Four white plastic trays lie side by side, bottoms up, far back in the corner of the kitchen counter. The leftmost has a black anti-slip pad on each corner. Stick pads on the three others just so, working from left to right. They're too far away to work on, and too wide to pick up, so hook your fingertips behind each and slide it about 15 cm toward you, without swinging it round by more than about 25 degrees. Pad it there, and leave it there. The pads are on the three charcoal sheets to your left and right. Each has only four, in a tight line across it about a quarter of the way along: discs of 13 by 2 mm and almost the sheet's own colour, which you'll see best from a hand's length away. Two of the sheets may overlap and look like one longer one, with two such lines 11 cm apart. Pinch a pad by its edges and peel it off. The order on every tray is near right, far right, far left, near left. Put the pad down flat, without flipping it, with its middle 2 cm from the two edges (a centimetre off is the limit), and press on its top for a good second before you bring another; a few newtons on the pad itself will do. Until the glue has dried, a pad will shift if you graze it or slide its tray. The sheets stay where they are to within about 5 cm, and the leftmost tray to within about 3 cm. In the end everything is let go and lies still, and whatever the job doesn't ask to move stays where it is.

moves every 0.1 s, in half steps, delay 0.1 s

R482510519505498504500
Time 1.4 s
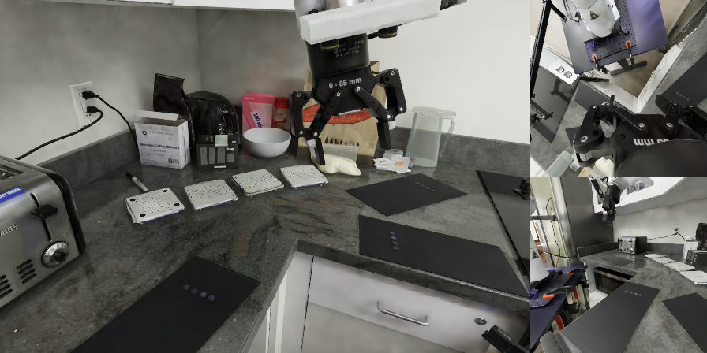C527 R533544349525594477403522486088e581435274

R466520538510494507500
R447530557514492508500
R436536566518490510500
R431536575518488510500
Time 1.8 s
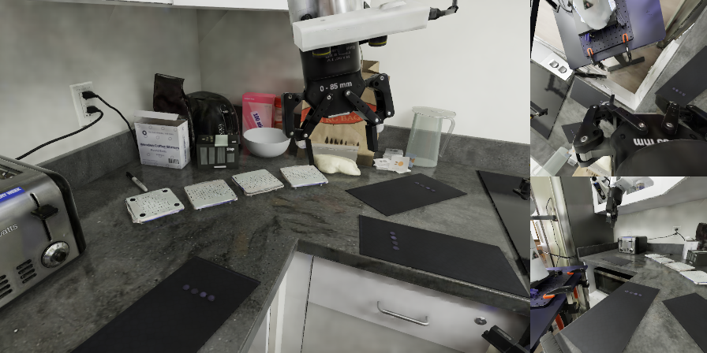C527 R528547355521596484403518485088e580435277

R447526559513492506500
R446524561513492506495
R442524566517492507495
R433528576520492508500
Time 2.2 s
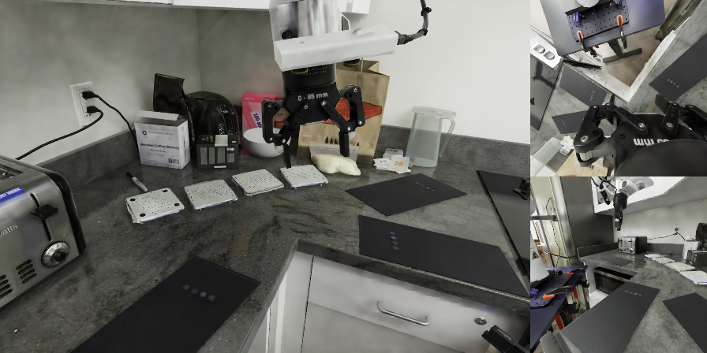C527 R521551362517598490403515482085e577436282

R445522558515494505500
R442524560515494507495
R438526565517492507495
R431530575518492510500
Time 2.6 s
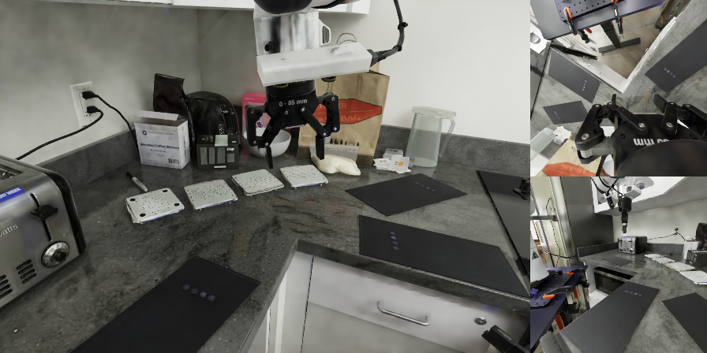C527 R513556371513599500403512479078e574438288

R445524558515494507500
R442526562515494507500
R438528567517492507500
R429530575518492510500
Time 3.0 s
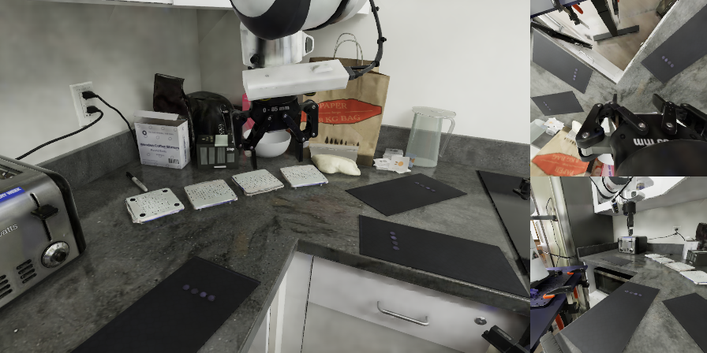C527 R506559378509599506403510477078e572440294

R442524560515494507500
R442528562514494508492
R438528567516492509492
R431530577518492510494
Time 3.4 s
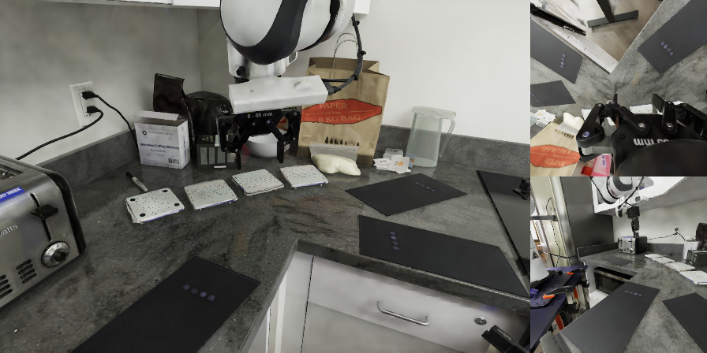C527 R498564386503599515404507473069e568443301

R445524563515494507500
R442528566515494507500
R439530571518494510500
R432532580520492510500
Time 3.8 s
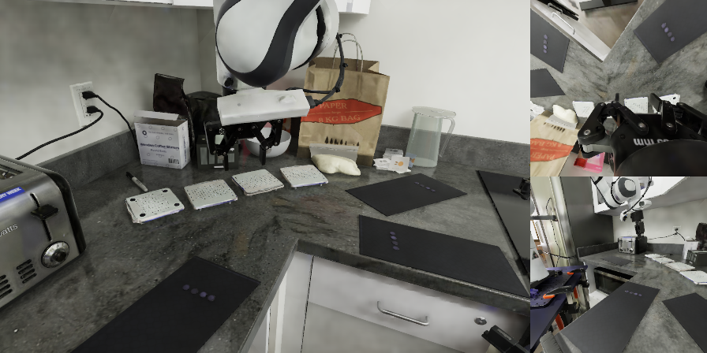C527 R490568394498598522405505469070e565447307

R447526565517494507500
R444528567517494507500
R438528573519494508500
R429530581520492510500
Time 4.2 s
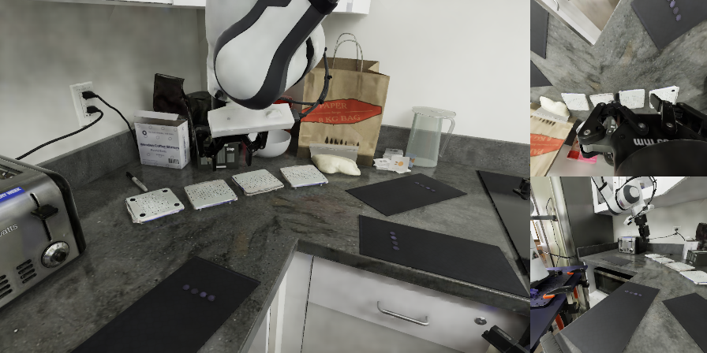C527 R483572402493595529406503466070e561452313

R444526567517494507500
R444528567516494509500
R444526567517494507500
R444524567517494507500
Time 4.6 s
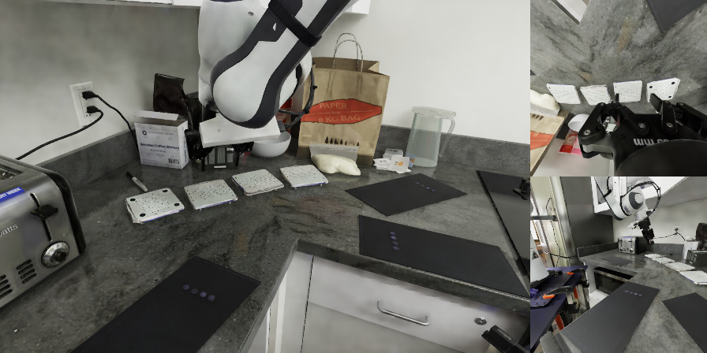C527 R475576410487593535407501463070e557458318

R447522563517494507500
R457518554513496506500
R463514547511496505500
R468510543511496503500
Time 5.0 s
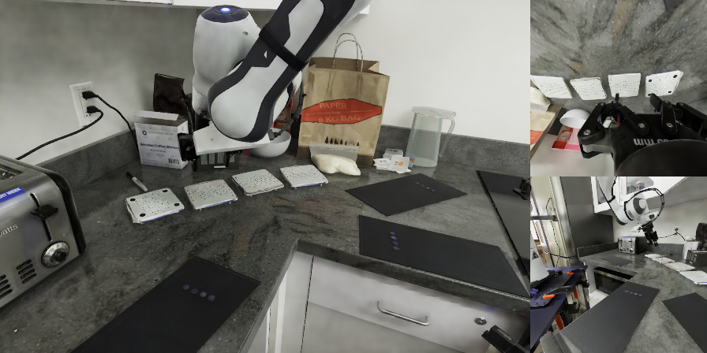C527 R470579415483591538408500461070e554463322

R472508537511496503500
R473506534510498503500
R476506530510498503500
R476506530510498503500
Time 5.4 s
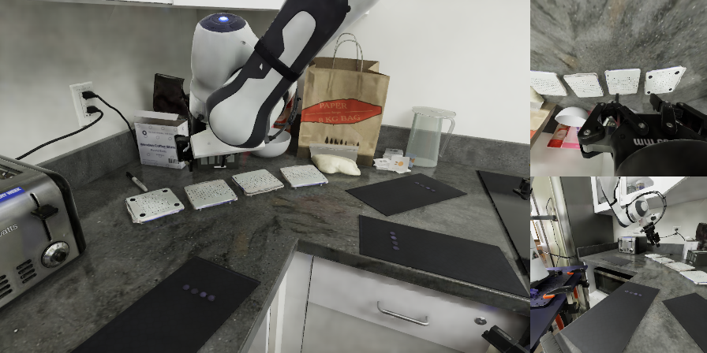C527 R467580418481589541409499459070e552466324

R478506531510498503500
R481504528508498502500
R484502524508500502500
R488500519506500500500
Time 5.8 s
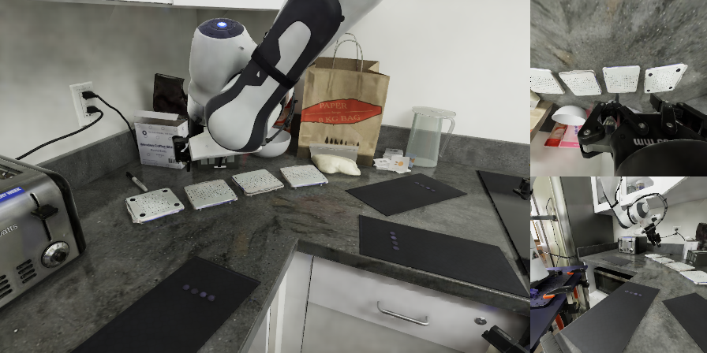C527 R465581420480589542409499459070e551468325

R490498518506500500500
R492498514
R493498515
R494498513
